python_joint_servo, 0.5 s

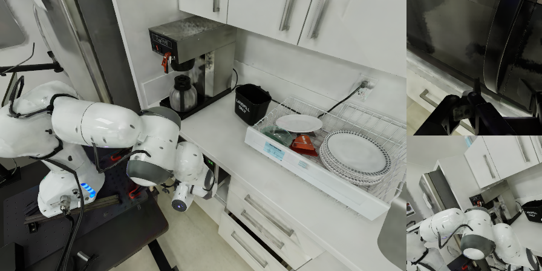R joints -50 86 20 -100 98 140 -12, 485 -32 -221, 66 57 -49, 66 -76 1, 48. Camera 115 -597 754, 42 57 -71, 81 -59 0
arm.servo_j([-0.873, 1.505, 0.348, -1.741, 1.713, 2.435, -0.216])
arm.gripper.move(0.048)

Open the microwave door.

arm.servo_j([-0.862, 1.494, 0.340, -1.762, 1.742, 2.405, -0.216])
